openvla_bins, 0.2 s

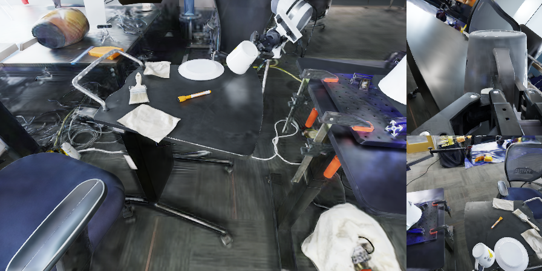R 195 -334 784, -68 54 -49, -62 -79 -1, 16. Camera 377, -1 -72 -70

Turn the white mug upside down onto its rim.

129 135 135 85 160 96 0
